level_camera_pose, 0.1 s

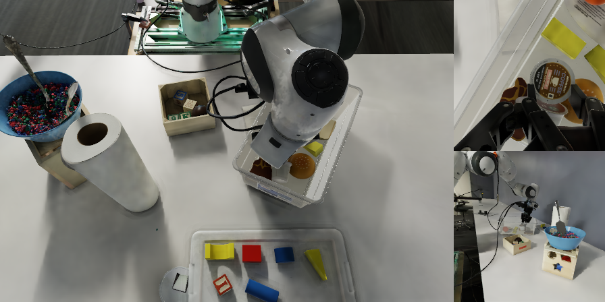R 115 593 333, 2 96 26, 100 -5 8, 42. Camera 670, -1 88 48, 100 1 0
R529648333502596526600495508042

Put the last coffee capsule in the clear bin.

R529652332501597523599496512002
